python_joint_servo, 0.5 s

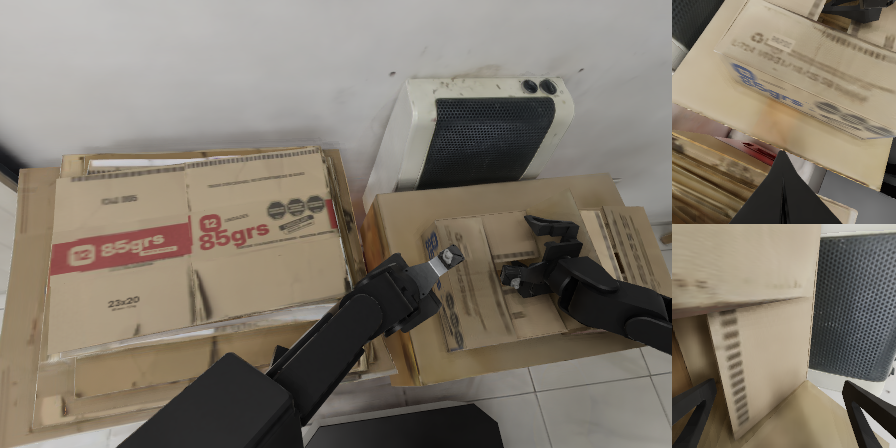R joints -40 31 76 -82 10 6 47, 511 -135 102, 78 5 -62, 62 0 78, 99. L joints 52 -40 -86 86 56 -12 -27, 445 103 132, 29 -58 -76, -89 -45 0, 0. Camera 315 322 733, 38 -15 -92, -12 -99 11
right.servo_j([-0.700, 0.543, 1.333, -1.440, 0.180, 0.108, 0.826])
right.gripper.move(0.099)
left.servo_j([0.910, -0.696, -1.507, 1.499, 0.983, -0.207, -0.472])
left.gripper.move(0.000)

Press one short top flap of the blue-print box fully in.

right.servo_j([-0.719, 0.527, 1.330, -1.442, 0.173, 0.117, 0.830])
right.gripper.move(0.100)
